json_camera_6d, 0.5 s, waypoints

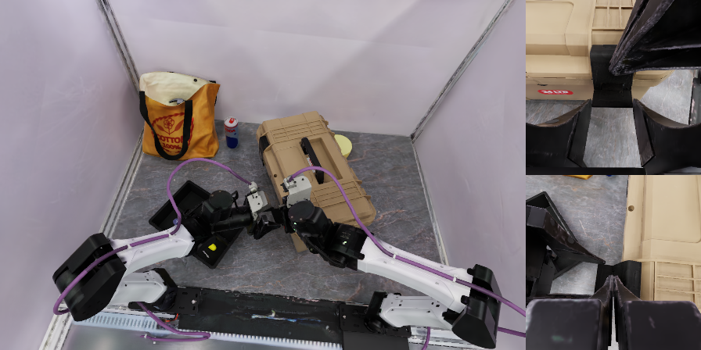R 62 92 813, -36 -45 82, 92 -31 23, 0. L 32 120 852, 92 -12 36, 31 80 -52, 50. Camera 953, 3 -55 -84
{"right": {"position": [0.062, 0.092, 0.813], "rotation": [-0.144, -0.838, -0.526, 0.923, -0.306, 0.234], "gripper": 0.000}, "left": {"position": [0.032, 0.120, 0.852], "rotation": [0.228, -0.594, -0.771, 0.305, 0.796, -0.523], "gripper": 0.050}}

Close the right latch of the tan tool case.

{"right": {"position": [0.068, 0.100, 0.822], "rotation": [-0.169, -0.840, -0.516, 0.918, -0.325, 0.228], "gripper": 0.000}, "left": {"position": [0.027, 0.135, 0.872], "rotation": [0.196, -0.589, -0.784, 0.303, 0.797, -0.523], "gripper": 0.048}}
